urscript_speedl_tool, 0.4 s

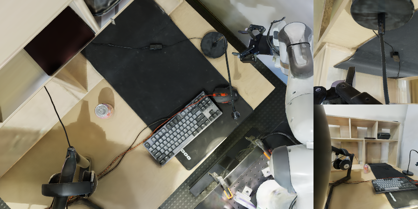R 322 1244 329, -73 64 24, -28 4 -96, 88. Camera 1396, 0 100 6, 100 0 0

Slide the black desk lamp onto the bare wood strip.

speedl(in_tool([0.000, 0.000, 0.000, 0.00, 0.00, 0.00]), a=5)
rq_move(0)
